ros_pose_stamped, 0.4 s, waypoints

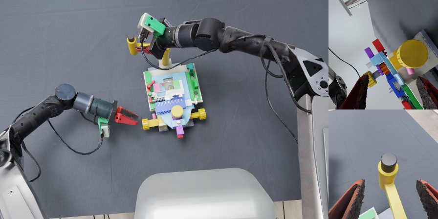R 596 65 259, 34 74 -58, 91 -42 -1, 55. L 397 122 109, -35 -89 -29, 57 4 -82, 55. Camera 169 47 1035, 26 -3 -97, -10 -99 0
right_pose: {position: {x: 0.5958, y: 0.0652, z: 0.2593}, orientation: {x: -0.749, y: -0.478, z: -0.386, w: 0.250}}
right_gripper: {position: 0.0551}
left_pose: {position: {x: 0.3974, y: 0.1224, z: 0.1086}, orientation: {x: 0.352, y: 0.720, z: -0.595, w: 0.051}}
left_gripper: {position: 0.0550}

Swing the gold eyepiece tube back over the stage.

right_pose: {position: {x: 0.6080, y: 0.0942, z: 0.2422}, orientation: {x: -0.746, y: -0.477, z: -0.389, w: 0.253}}
right_gripper: {position: 0.0505}
left_pose: {position: {x: 0.3973, y: 0.1224, z: 0.1085}, orientation: {x: 0.352, y: 0.720, z: -0.595, w: 0.050}}
left_gripper: {position: 0.0558}
